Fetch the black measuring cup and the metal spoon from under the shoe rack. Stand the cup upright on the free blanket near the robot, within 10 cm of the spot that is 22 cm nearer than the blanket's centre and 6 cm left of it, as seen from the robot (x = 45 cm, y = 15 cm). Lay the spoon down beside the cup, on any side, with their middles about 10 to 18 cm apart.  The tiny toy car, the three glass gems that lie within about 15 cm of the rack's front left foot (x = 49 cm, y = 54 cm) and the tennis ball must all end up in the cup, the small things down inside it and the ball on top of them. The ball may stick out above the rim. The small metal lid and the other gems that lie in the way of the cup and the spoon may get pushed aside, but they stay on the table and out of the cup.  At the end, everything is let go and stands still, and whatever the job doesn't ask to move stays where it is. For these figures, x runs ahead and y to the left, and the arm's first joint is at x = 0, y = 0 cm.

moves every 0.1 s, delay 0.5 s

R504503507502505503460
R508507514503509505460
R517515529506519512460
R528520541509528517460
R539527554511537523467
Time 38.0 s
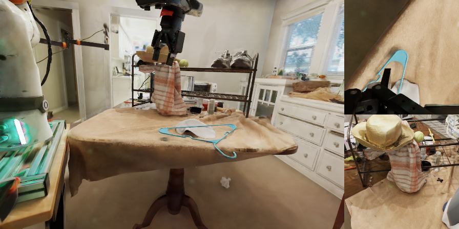C514 R495495394479597508441481579085e397394365

R547533561513542527476
R552537566514545530485
R555538568514547531494
R555537568514547532500
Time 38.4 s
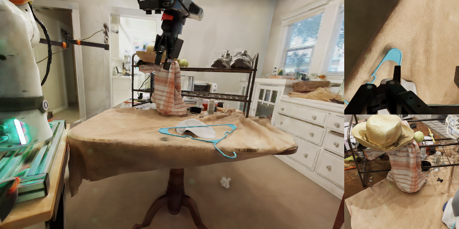C514 R496497400474595517455472585055e403395368

R555535568515547532500
R554532569516547532500
R553531570516547531500
R553532570516547531500
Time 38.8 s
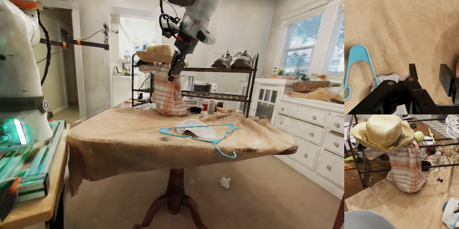C514 R507508420464581546505453588030e422400377

R554533570515547530500
R553533569515547530500
R553533568515547530500
R549530562515544528500
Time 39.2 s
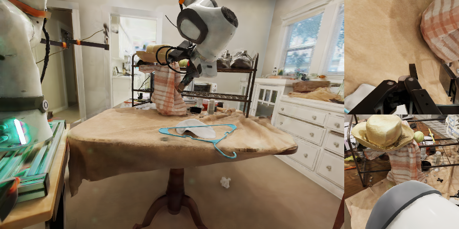C514 R520519441471561574559450563030e438411385

R545528557513540526500
R539524548511534522500
R535520541509529519500
R529514531507522515500
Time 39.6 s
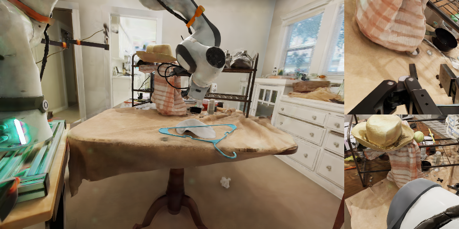C514 R533529462497542591592467519030e447420391

R525510523506517511500
R519506514504511507500
R515503507502507505500
R511501503501504503500
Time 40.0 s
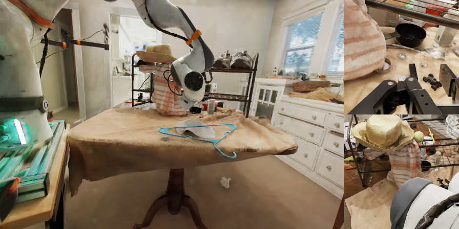C514 R543538478523533592597489480030e451427396

R509499503501503502500
R508499503501503502500
R507499502500503502500
R505500503
